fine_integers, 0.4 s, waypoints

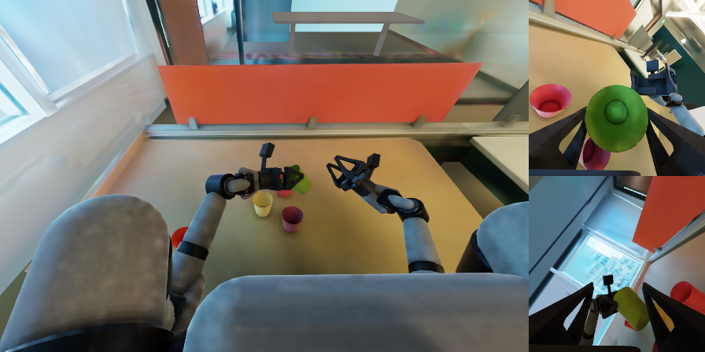R 536 -167 254, 58 74 34, 51 0 -86, 76. L 517 -38 215, 40 -87 -28, -62 -49 62, 74. Base. Camera 64 61 683, 70 -1 -72, -1 -100 0
53642,-16689,25449,-12665,1605,-9403,7570,51744,-3783,21513,19074,-4206,8905,7449,0,0,0

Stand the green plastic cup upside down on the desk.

53652,-12879,25264,-12713,1646,-9335,7644,52677,-1013,23359,17299,-1560,8858,6897,0,0,0
